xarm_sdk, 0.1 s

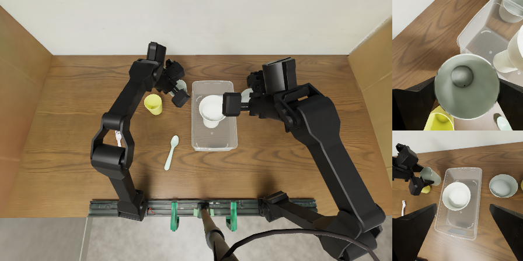R 321 -112 296, 52 28 -80, 14 -96 -25, 85. L 460 102 147, 31 -39 -87, -79 -62 0, 68. Camera 62 31 788, 32 -1 -95, 0 -100 0
right.set_servo_cartesian([321.4, -112.3, 296.2, -162.8, -32.8, -1.3])
right.set_gripper_position(836)
left.set_servo_cartesian([459.8, 101.5, 147.3, 179.9, -29.7, -51.7])
left.set_gripper_position(672)

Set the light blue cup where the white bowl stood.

right.set_servo_cartesian([321.4, -101.4, 305.3, -157.1, -29.3, -8.2])
right.set_gripper_position(847)
left.set_servo_cartesian([458.9, 101.8, 174.5, 173.5, -37.9, -33.6])
left.set_gripper_position(569)
